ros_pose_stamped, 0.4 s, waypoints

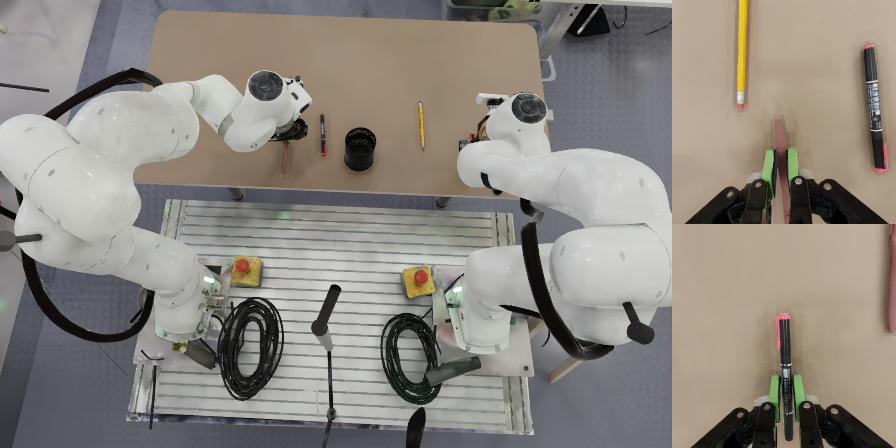R 366 -379 36, 20 0 -98, 1 -100 0, 10. L 392 145 37, 20 0 -98, -1 -100 0, 9. Camera -207 -19 1116, 31 1 -95, 4 -100 0
right_pose: {position: {x: 0.3656, y: -0.3787, z: 0.0357}, orientation: {x: -0.995, y: -0.007, z: -0.101, w: 0.001}}
right_gripper: {position: 0.0103}
left_pose: {position: {x: 0.3920, y: 0.1453, z: 0.0368}, orientation: {x: -0.995, y: 0.004, z: -0.099, w: 0.001}}
left_gripper: {position: 0.0094}

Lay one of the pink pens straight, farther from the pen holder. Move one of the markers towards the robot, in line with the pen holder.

right_pose: {position: {x: 0.3595, y: -0.3806, z: 0.0245}, orientation: {x: -0.994, y: -0.003, z: -0.105, w: 0.000}}
right_gripper: {position: 0.0000}
left_pose: {position: {x: 0.3912, y: 0.1501, z: 0.0248}, orientation: {x: -0.995, y: -0.002, z: -0.102, w: 0.001}}
left_gripper: {position: 0.0000}
